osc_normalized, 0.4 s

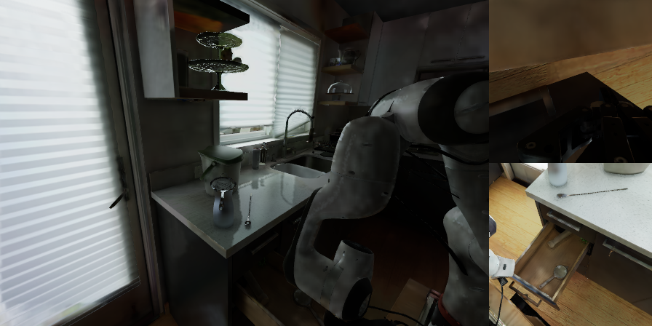R 195 201 -198, -4 19 -98, 14 97 19, 0. Camera 56 608 466, 76 -58 -28, -60 -80 2

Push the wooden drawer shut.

[0.259, 0.045, -0.011, -0.102, -0.154, 0.007, 1.00]
